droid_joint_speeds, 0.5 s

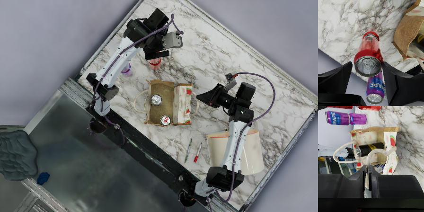R joints 20 116 106 -51 -55 17, 364 -20 209, -3 86 -50, 28 -48 -83, 8. L joints -3 115 133 -91 12 40, 391 268 248, 26 -23 -94, -71 -70 -2, 65. Camera 155 47 1204, 6 5 -100, 62 -78 0

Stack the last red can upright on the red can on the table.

[0.00, 0.00, 0.00, 0.00, 0.00, 0.00, 1.00, 0.00, 0.06, 0.01, 0.00, 0.01, 0.01, 0.45]
